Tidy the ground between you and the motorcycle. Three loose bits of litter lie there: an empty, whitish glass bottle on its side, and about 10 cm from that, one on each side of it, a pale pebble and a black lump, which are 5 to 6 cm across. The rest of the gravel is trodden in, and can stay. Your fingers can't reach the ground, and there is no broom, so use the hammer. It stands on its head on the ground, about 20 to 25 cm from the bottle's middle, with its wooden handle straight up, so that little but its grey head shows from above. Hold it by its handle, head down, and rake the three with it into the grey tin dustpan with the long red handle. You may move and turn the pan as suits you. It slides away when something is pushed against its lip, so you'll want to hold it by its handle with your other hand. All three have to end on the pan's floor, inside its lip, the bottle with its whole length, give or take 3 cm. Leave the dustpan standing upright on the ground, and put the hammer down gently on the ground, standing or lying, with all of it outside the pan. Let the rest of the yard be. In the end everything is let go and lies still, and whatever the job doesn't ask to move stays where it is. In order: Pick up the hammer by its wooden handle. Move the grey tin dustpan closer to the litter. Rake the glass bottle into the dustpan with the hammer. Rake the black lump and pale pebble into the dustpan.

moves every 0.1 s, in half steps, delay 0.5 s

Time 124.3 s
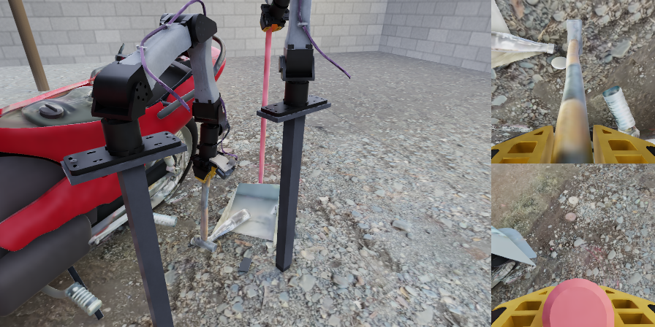C528 R521521563476569569595503531023 L465632465486599495448489415022

L480546526496502501490
L482554516496504501490
L484556500491504502490
L490554485489506502490
L494552478487506503490
L501546480489504502490
L508536488490504501490
L519528497492504499490
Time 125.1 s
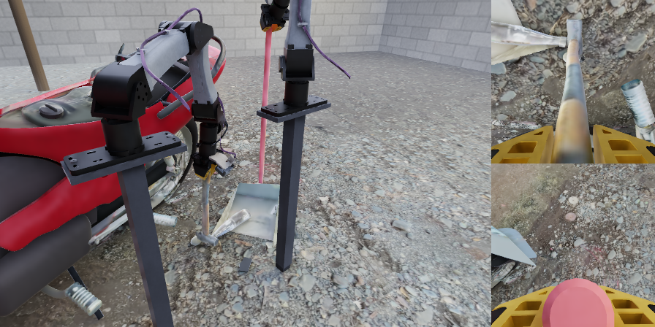C528 R521521563476569569595503531023 L464635475488599498447492415022

L525522507495504497490
L535520515498502494490
L544518514502502493490
L553520515503500492490
L563518519506498489490
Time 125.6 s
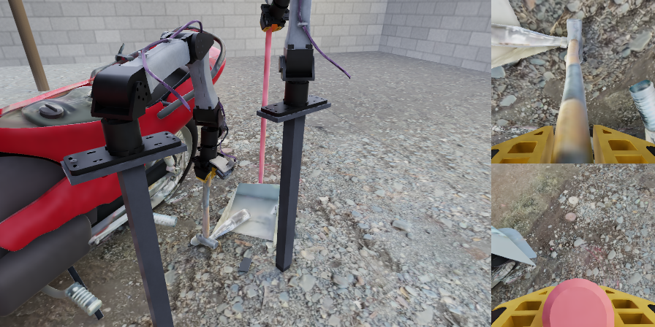C528 R521521563476569569595503531023 L464639476487599495446489417022

L568516528509496486490
L574516536512496484490
L581514543515494481490
L588512551520494480490
L591510558523494477490
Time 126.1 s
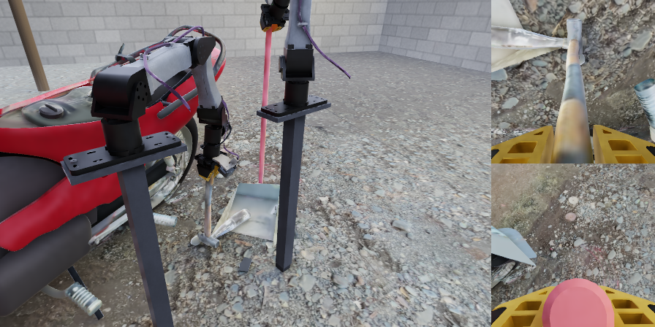C528 R521521563476569569595503531023 L467638478486599493445486418022

L595510565527494473490
L598508571530494471490
L599506578533492468490
L604506587536492465490
L607504597540492464490
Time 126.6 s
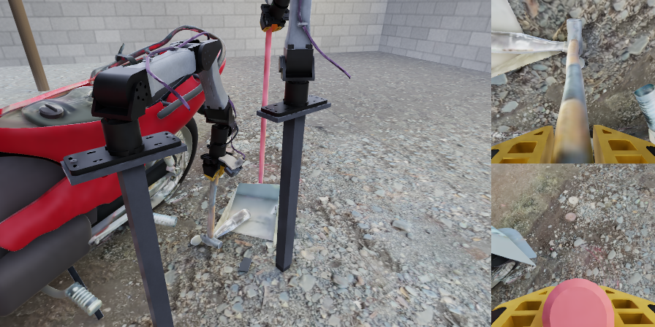C528 R521521563476569569595503531023 L471639478484598490446483417022

L610504603543494462490
L615504609548494460490
L611502610548496460490
L607500611548498460490
L602496613548498460490
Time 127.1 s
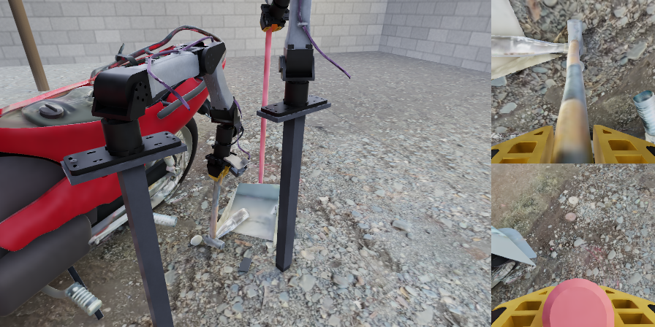C528 R521521563476569569595503531023 L474639478483598489450482415022

L601496611546500459490
L601496611548500460490
L599496612548500460490
L594496609546500462490
L584494604545502463490
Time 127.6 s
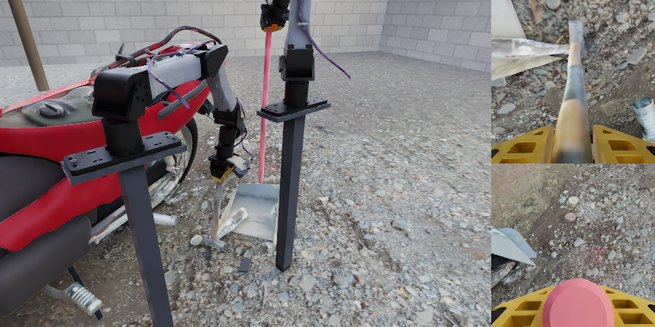C528 R521521563476569569595503531023 L476640478483598489452482414022

L576492604543502464490
L571492605545502466490
L570492606546502467490
L564492606546504470490
L559492608548504473490
